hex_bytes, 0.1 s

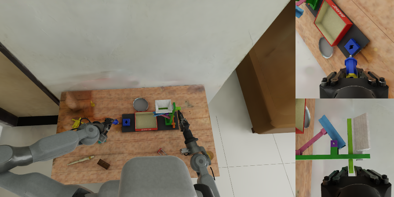R 190 1051 428, -29 1 96, -2 -100 1, 19. L -216 1124 394, 26 82 51, -56 56 -61, 26. Camera 1272, 0 90 44, 100 0 0

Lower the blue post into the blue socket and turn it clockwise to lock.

8037FB7F5800800800C998287BB8047C17F08EBFFF
